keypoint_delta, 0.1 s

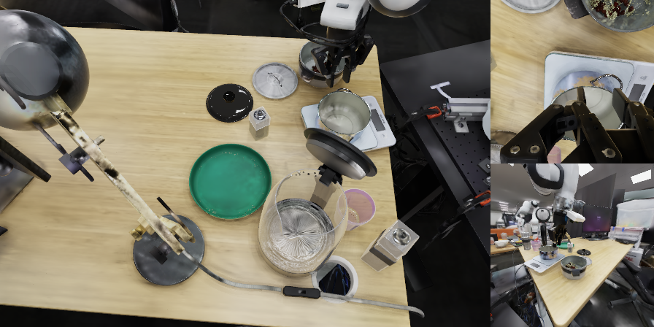R 207 652 548, 6 98 -21, 94 2 34, 37. Camera 772, 0 89 46, 100 0 0

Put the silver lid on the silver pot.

R460509514498506530486505536
